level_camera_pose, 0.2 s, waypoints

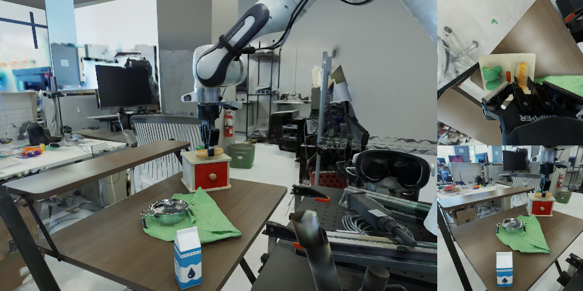R -31 226 952, 3 100 0, 33 -1 -94, 29. Camera 356, 0 21 98, 100 0 0
R492556488503600500533499406029

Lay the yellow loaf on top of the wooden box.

R491554488500600499534499406000
